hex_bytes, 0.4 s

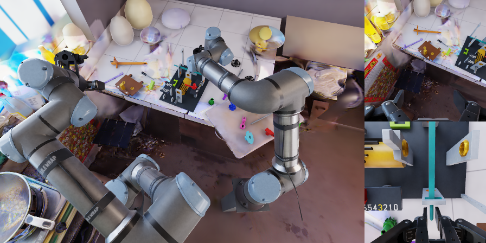R 138 961 832, 1 100 1, 42 -1 91, 18. L -382 627 481, -5 86 50, 100 2 7, 88. Camera 1068, -2 89 47, 100 2 0

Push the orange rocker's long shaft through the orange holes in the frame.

8007FC76E800800800D16800800800800800800000
